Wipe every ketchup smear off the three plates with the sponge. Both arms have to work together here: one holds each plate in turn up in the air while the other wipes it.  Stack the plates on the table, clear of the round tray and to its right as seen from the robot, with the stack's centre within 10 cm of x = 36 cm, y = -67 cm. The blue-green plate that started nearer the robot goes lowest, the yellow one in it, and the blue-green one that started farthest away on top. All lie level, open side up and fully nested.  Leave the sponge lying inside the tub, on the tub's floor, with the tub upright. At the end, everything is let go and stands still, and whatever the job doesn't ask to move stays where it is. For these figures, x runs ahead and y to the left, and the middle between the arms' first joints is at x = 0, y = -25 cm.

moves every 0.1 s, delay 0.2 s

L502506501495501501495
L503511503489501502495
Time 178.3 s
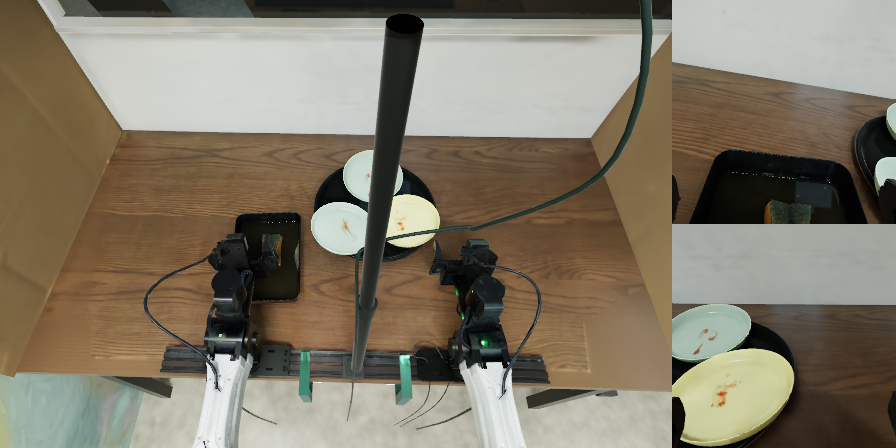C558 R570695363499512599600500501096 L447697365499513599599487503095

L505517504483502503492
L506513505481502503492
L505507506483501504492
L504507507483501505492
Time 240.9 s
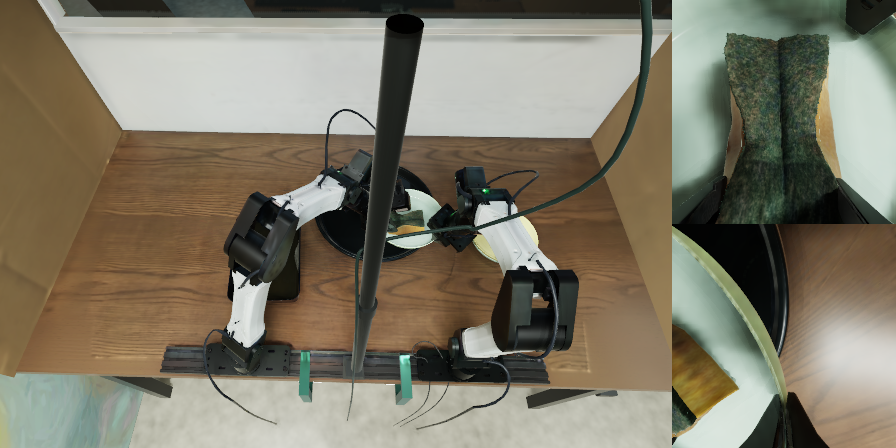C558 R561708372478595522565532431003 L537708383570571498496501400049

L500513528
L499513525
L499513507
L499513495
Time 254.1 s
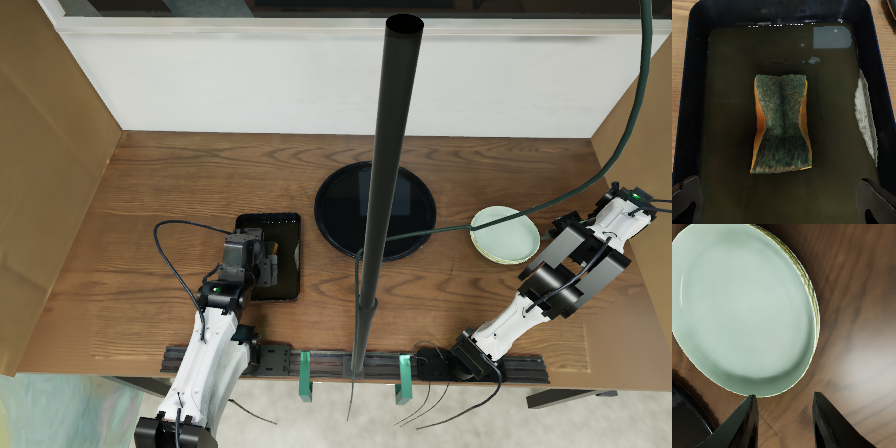C558 R630706367484593532540536416027 L451711356502575566600500497074

done
